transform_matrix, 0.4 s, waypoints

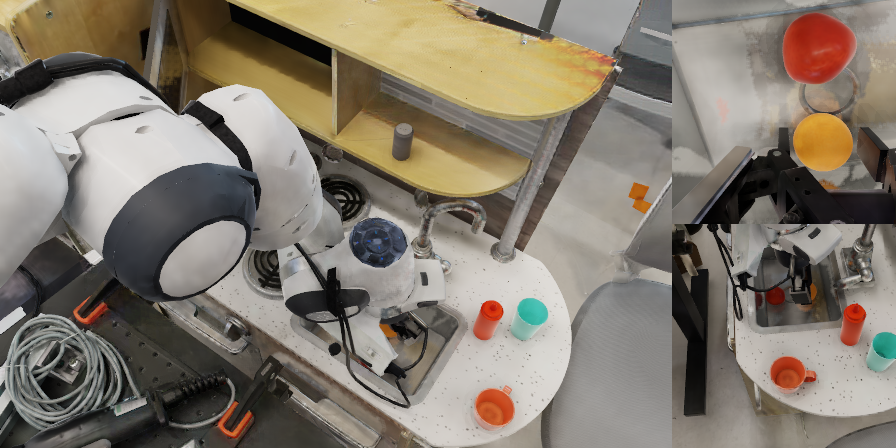R 600 -156 -40, 17 0 -99, 7 100 1, 54. Camera 189 -356 896, 46 35 -82, 61 -79 0
matrix: -0.983 0.072 0.169 0.600 0.073 0.997 -0.003 -0.156 -0.169 0.010 -0.986 -0.040; gripper: 0.054

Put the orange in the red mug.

matrix: -0.982 0.080 0.173 0.602 0.079 0.997 -0.012 -0.156 -0.174 0.002 -0.985 -0.044; gripper: 0.001
